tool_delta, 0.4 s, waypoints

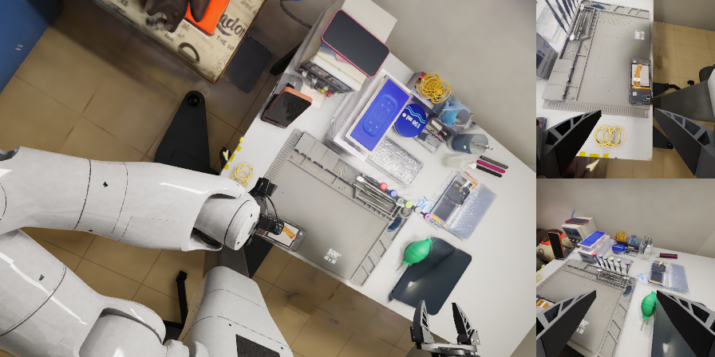R 507 572 -451, 15 60 78, 98 3 -21, 89. L 99 685 -225, 37 89 -29, -46 -10 -88, 90. Camera 818, 16 96 -21, 99 -17 0

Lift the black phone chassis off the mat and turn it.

L559549617507486510500
